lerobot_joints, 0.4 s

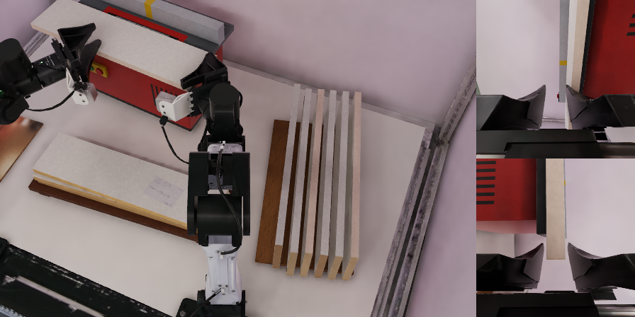R joints 17 97 49 47 -26 -90, 464 -115 239, 72 69 -1, 1 0 100, 48. L joints -16 87 43 48 26 91, 437 143 275, 75 -66 8, 8 -2 -100, 40. Camera -309 -439 1073, 55 18 -82, 31 -95 0
{"right_j1.pos": 17.2, "right_j2.pos": 96.6, "right_j3.pos": 48.9, "right_j4.pos": 47.3, "right_j5.pos": -26.2, "right_j6.pos": -89.5, "right_grip.pos": 58, "left_j1.pos": -15.8, "left_j2.pos": 87.4, "left_j3.pos": 42.7, "left_j4.pos": 48.3, "left_j5.pos": 26.2, "left_j6.pos": 90.7, "left_grip.pos": 48}

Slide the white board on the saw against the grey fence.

{"right_j1.pos": 17.2, "right_j2.pos": 96.6, "right_j3.pos": 48.9, "right_j4.pos": 47.3, "right_j5.pos": -26.2, "right_j6.pos": -89.6, "right_grip.pos": 57, "left_j1.pos": -15.7, "left_j2.pos": 88.9, "left_j3.pos": 40.5, "left_j4.pos": 47.6, "left_j5.pos": 26.8, "left_j6.pos": 90.6, "left_grip.pos": 49}
